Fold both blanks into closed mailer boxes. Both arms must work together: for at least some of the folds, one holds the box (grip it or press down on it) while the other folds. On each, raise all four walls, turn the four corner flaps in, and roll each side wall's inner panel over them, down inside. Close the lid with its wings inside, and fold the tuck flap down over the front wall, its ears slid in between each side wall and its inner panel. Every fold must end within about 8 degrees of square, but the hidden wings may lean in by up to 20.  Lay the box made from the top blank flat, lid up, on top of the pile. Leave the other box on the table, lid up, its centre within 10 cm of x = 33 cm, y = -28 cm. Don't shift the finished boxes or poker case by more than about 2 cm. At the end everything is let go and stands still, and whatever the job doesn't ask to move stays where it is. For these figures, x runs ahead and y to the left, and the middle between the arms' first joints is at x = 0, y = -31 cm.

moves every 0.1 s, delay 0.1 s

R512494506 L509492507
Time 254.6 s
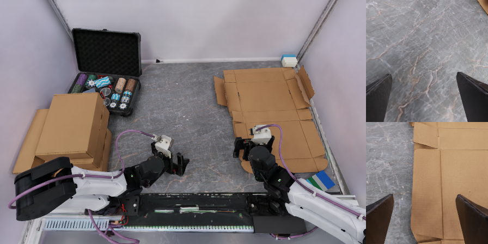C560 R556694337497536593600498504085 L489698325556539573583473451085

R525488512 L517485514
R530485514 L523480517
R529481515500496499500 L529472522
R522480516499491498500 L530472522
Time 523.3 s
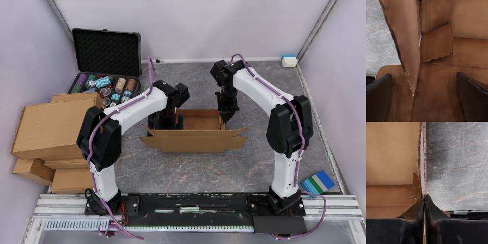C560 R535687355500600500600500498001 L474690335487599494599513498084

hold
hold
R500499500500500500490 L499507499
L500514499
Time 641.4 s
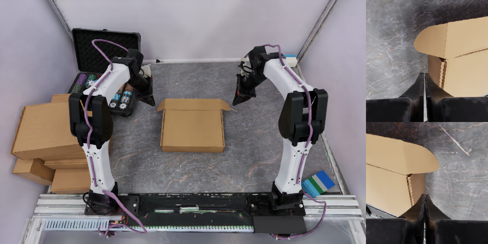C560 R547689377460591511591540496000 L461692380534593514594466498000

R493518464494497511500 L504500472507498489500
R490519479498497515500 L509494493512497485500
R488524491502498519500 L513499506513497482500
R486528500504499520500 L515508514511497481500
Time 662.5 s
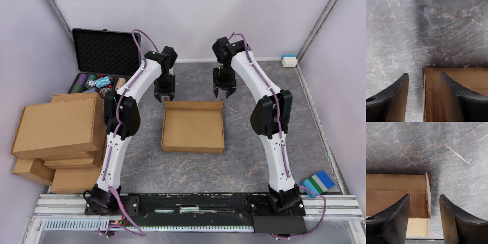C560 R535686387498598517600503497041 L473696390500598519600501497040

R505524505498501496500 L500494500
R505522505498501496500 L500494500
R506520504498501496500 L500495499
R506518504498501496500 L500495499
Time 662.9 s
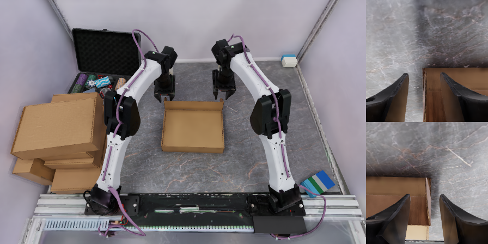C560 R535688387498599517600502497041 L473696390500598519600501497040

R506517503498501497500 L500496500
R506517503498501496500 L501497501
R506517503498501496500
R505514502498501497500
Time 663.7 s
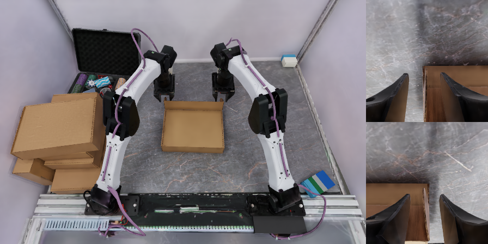C560 R536693387501599514600499497041 L473695390500598520600501497040

R501498500
R500498500
hold
hold
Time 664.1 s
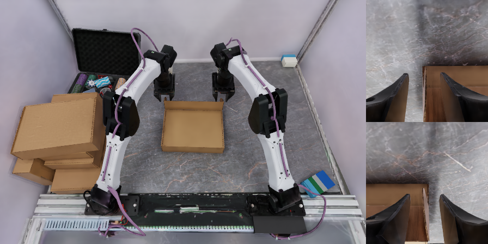C560 R536693388501599515600499497041 L473694391500598520600500497041

L500503499
L500503499
L500503499
L500503499
L500503499
L500503499
L500503499
L500503499
L500503499
L500503499
L500503499
L500502499
R505498500 L495503499
R508498500 L491502499
R511497500 L489502499
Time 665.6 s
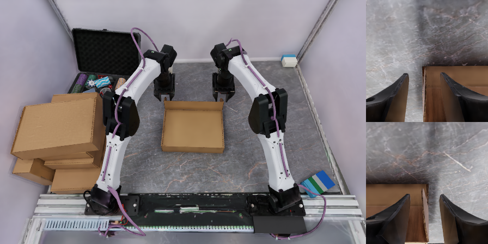C560 R536694387502599514600499496041 L473694391500598520600500497041

R508493502 L489501500
R505489503503499501500 L491497502
R503488503504498501500 L494495503
R503489501503497501500 L495494502
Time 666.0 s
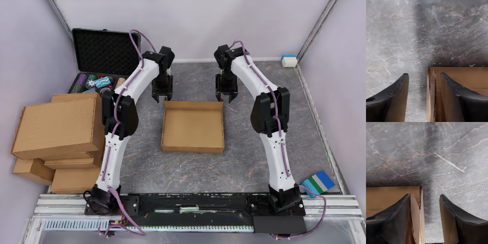C560 R539696387502599512600498493041 L471696390499598518600502498041

R505490501503497501500 L495493502
R505490502503497501500 L495492501
R505490502503497501500 L494491502
R503490502503497501500 L496490502
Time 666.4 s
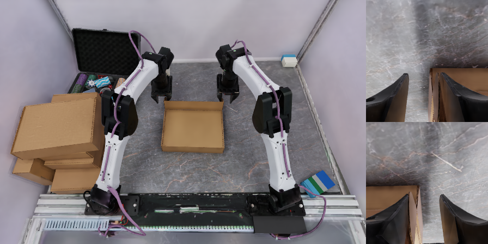C560 R541695387502599513600498494041 L469697390498598517600502497041

R501490502502497501500 L497489502503501499500
R499490502502497501500 L498488502503501498500
R499491502502498501500 L499488502503501498500
R499491503503498501500 L499488502503501498500
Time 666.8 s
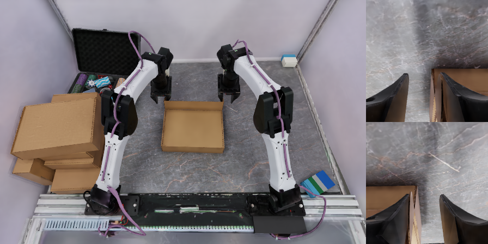C560 R542695387502599513600498494041 L469698390498598517600502497041

R499491503503498501500 L499488502503500498500
R499491502502498501500 L499489501
R499492502 L499490501
R499494501 L500493501
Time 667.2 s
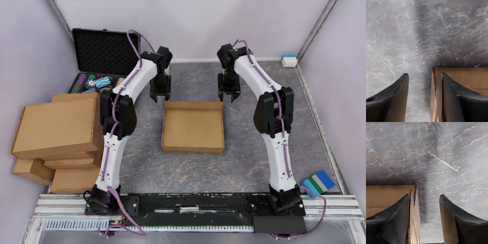C560 R542694387502599514600498495041 L468695390499598519600501497041

R498496502
R498496502 L501503500
R498497501 L501504499
L501504500
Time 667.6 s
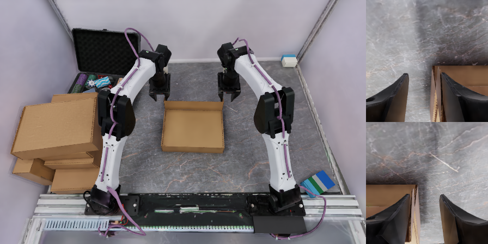C560 R542693388501599515600499496041 L468694391500598521600501497041

R500501498 L501504499
R500502498 L500504499
R500502499 L500504499
R500502499 L500504499
R500502499 L500503499
R500502499 L500503500
R500502499 L500503500
R500502499 L500503500
R500502499 L500503499
L500502500
L500502500
R500501499 L500502500
L500502500
L500502500
L500502500
L500502500
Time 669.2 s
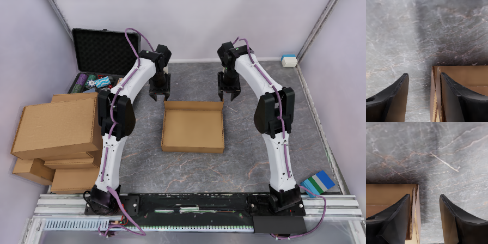C560 R541693388501599515600499496041 L468694391500598521600501497041

hold
hold
hold
L500498500
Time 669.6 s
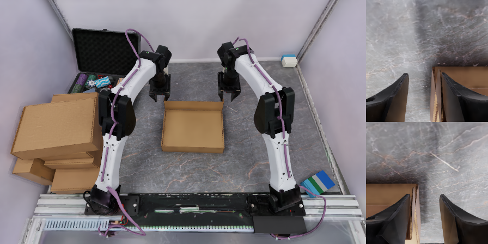C560 R541693388501599515600500496041 L468695391500598520600501497041

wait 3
R500502500
R496503499 L506498500
R491503499 L511497499
R487504500501500500500 L513485499502500500500
R484504500 L512477497503500501500
R485507499 L511465493505500501500
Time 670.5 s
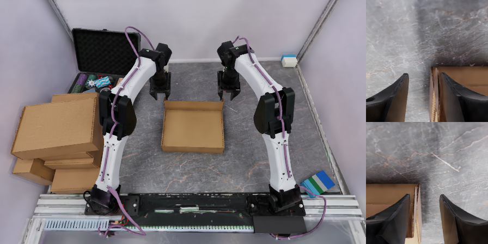C560 R540692388501599516600500496041 L470691392500598522600500497041

R488507499 L510458492506499500500
R493508500 L505464491506498501500
R495508501 L506466489506501501500
R495508501 L509468485507504501500
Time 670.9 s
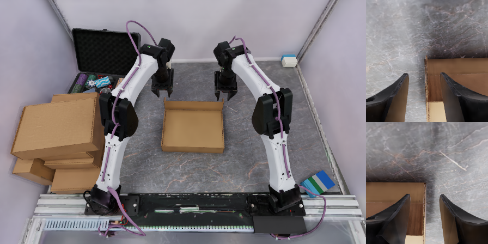C560 R537691388500598517600501496041 L472686391501597524600500495041

R494509500 L514469481507507501500
R493509498 L516472478508509501500
R493509498 L518476480509511500500
R493509498 L517482482510512499500
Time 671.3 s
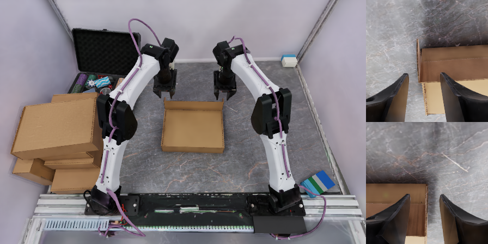C560 R536691388500598518600501496041 L476681385502597525599501489041

R493508498 L518486484511514498460
R494509498 L520490484512516497460
R495508498 L523494482513519496473
R497509498 L525498480514521494500
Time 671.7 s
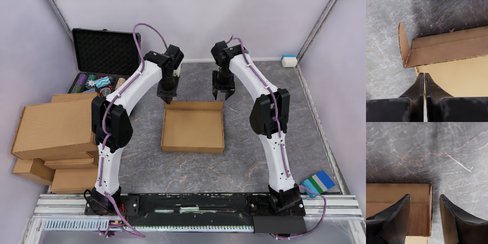C560 R535691389499598518600501496041 L479681377505596527597502477000

R498509498 L525503476514523493500
R498509498 L524505477515522492500
R498509498 L522500486514518491500
R498508498 L520498490513516491500
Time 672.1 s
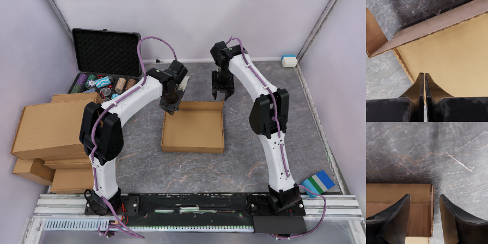C560 R534692388500598517600501496041 L483687366512595530591502458000

R499505499 L518497494513513491500
R501502500 L514500491511512493500
R502500501 L513499489510511493500
R502499501 L514496492509510493500
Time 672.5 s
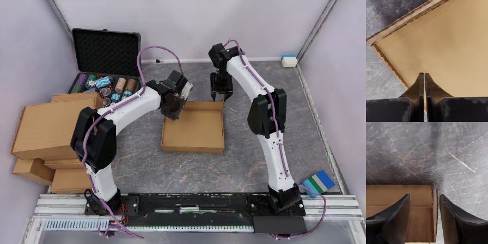C560 R534694388501599516600500496041 L485691362519592533585501447000

L512494494509508493500
L511493496508507494500
L511494498507505495500
L511496499506504495500
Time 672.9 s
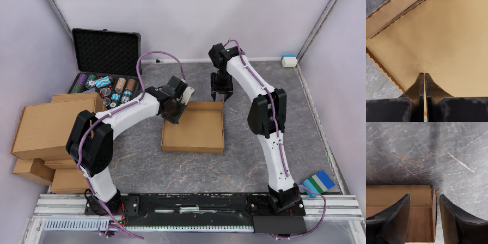C560 R534693388501599516600499496041 L486692360523591535582501443000

L511499500505503496500
L509500499505503496500
L508498499504503497500
L507498499504502497500
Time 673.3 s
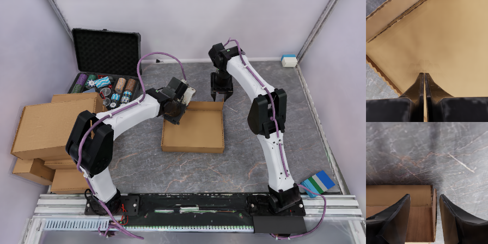C560 R534693388501599516600500496041 L487693360525590536582501442000

L507497499504502497500
L507497499504502497500
L507497498503502497500
L505496498503502498500
